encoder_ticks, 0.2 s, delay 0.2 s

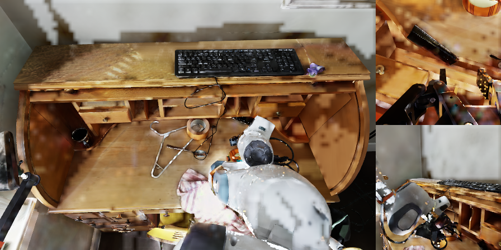R joints -18 22 -4 -129 -18 193 -14, 661 -208 380, 63 -19 -75, -10 94 -32, 45. Camera 221 21 1082, 57 1 -82, 3 -100 0
1848,2293,2008,582,1844,4249,1883,45

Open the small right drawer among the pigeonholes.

1795,2338,2017,647,1818,4234,1865,45
